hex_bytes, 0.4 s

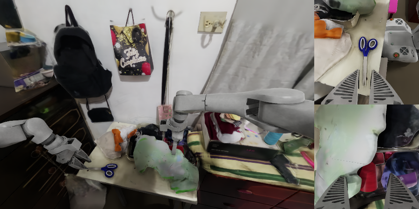R 103 669 488, -2 100 8, 17 -7 98, 118. L -400 698 382, 38 92 3, 0 3 -100, 33. Base. Camera 766, 0 59 81, 100 0 0

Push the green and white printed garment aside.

8076ED8068687FC811000800800800800800800B65800800800
